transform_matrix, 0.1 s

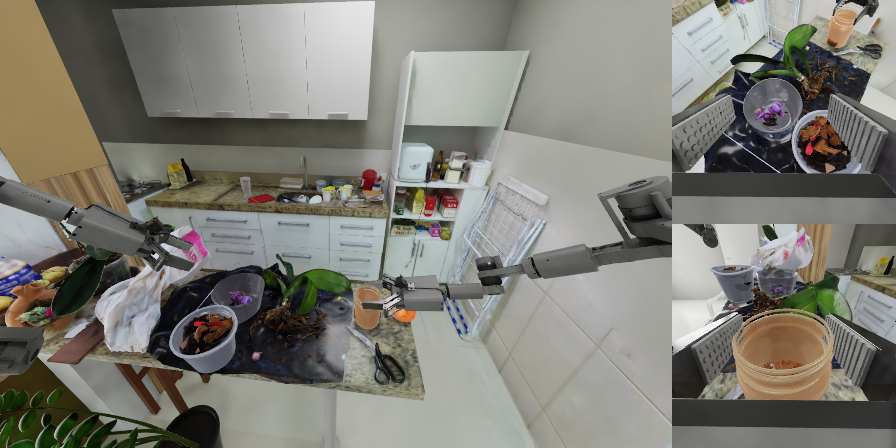R 535 -94 111, 17 96 -22, 98 -18 0, 69. L 507 347 262, 36 -61 -71, -86 -51 -1, 79. Base. Camera 51 -2 594, 88 -1 -47, -1 -100 1
right matrix: 0.039 0.984 0.175 0.535 0.216 -0.179 0.960 -0.094 0.976 0.001 -0.220 0.111; gripper: 0.069
left matrix: 0.355 -0.861 0.363 0.507 -0.609 -0.508 -0.609 0.347 0.709 -0.006 -0.705 0.262; gripper: 0.079
base: 0.000 0.000 0.000

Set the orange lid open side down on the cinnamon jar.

right matrix: 0.035 0.984 0.172 0.536 0.227 -0.176 0.958 -0.101 0.973 0.005 -0.230 0.107; gripper: 0.058
left matrix: 0.353 -0.862 0.363 0.507 -0.610 -0.507 -0.609 0.347 0.709 -0.006 -0.705 0.262; gripper: 0.081
